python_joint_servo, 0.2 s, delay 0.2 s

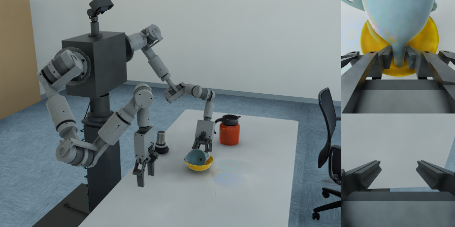R joints 130 -51 -82 -100 51 138 28, 402 -485 233, 2 -1 -100, -3 -100 1, 74. L joints 55 82 -59 -77 -51 73 47, 446 126 41, 0 -54 -84, -100 5 -4, 27. Camera 928 -1684 976, -32 88 -34, 94 34 0
right.servo_j([2.269, -0.884, -1.435, -1.743, 0.897, 2.412, 0.497])
right.gripper.move(0.074)
left.servo_j([0.967, 1.438, -1.023, -1.349, -0.897, 1.272, 0.817])
left.gripper.move(0.027)

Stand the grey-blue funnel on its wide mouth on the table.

right.servo_j([2.285, -0.928, -1.509, -1.812, 0.894, 2.392, 0.455])
right.gripper.move(0.069)
left.servo_j([0.950, 1.422, -1.037, -1.414, -0.912, 1.328, 0.764])
left.gripper.move(0.000)
